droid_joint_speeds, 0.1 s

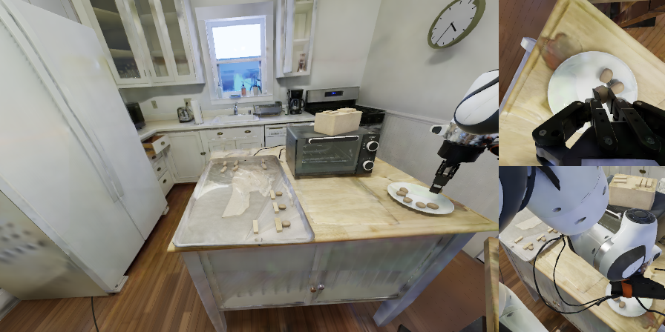R joints -41 -7 -7 -163 -4 156 -42, 245 -259 75, 1 1 -100, 4 100 1, 15. Camera 298 483 428, 71 -53 -47, -63 -78 -7

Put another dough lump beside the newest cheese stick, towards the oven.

[0.23, -0.07, 0.21, -0.09, 0.00, 0.04, 0.19, 1.00]
